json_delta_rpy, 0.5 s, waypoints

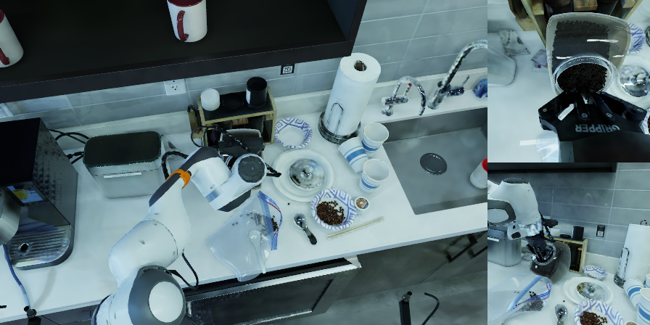R 614 164 124, 47 16 -87, 30 -95 -2, 16. Camera -53 21 1251, 53 11 -84, 21 -98 0

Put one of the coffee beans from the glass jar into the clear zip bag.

{"arm": {"position": {"x": 3.0, "y": 0.8, "z": -10.3}, "rotation": {"roll": -0.3, "pitch": -1.6, "yaw": -0.6}, "grip": 0.17}}
